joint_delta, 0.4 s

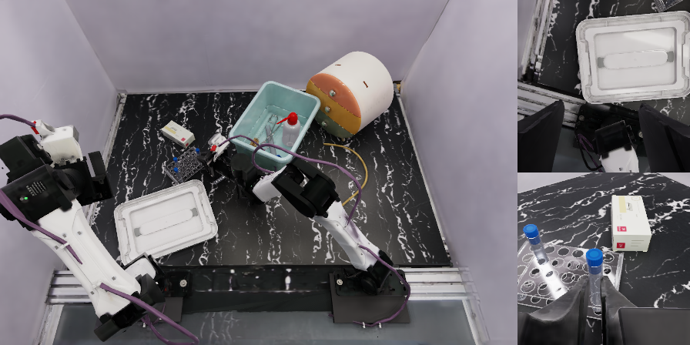R joints 51 144 82 65 -4 1, 402 202 70, 57 82 5, 82 -57 0, 11. L joints 38 58 95 -91 14 17, 140 378 327, 61 18 -77, 28 -96 0, 67. Camera -179 -1 949, 50 1 -86, 0 -100 -1

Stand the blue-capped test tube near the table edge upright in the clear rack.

R499518502520497497489 L500500500500500500501
